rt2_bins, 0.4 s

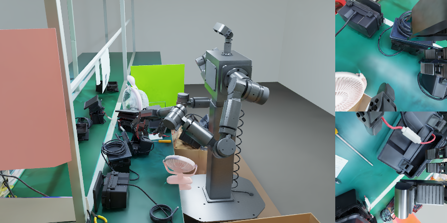R 459 -54 127, 40 -5 -92, -91 -12 -39, 108, tips -59 -35 150, -94 -156 147, -71 -178 144, -6 -90 64. L 439 202 206, -7 25 -97, 85 -50 -19, 76, tips -58 70 137, -72 152 129, -53 184 130, -11 105 33. Camera 529 1772 906, -10 -93 -34, -99 11 0

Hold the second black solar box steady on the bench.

0 132 121 121 130 128 134 29 128 128 128 128 128 128 128 128 128 128 128 128 128 128 128 128 128 128 102 128 128 128 128 128 128 128 128 128 128 128 128
